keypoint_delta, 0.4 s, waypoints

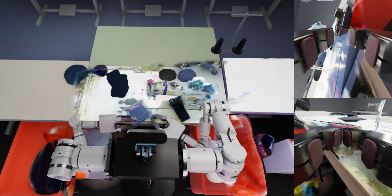R 27 1368 527, -79 14 59, 60 1 80, 17. L -99 1335 467, 99 13 8, -8 88 -46, 46. Camera 1393, -1 89 46, 100 1 0

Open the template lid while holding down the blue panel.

R497501503501500501501500501 L500500500500504498500496502
